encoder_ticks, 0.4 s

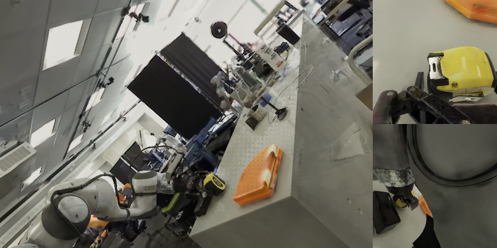R joints 39 35 0 -86 -49 100 -59, 624 258 36, 32 -70 -63, -91 -42 1, 87. Camera 229 -534 345, 55 83 -7, 52 -41 -75
2492,2451,2044,1070,1492,3186,1373,87

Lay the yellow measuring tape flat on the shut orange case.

2487,2431,2045,1040,1493,3201,1382,47
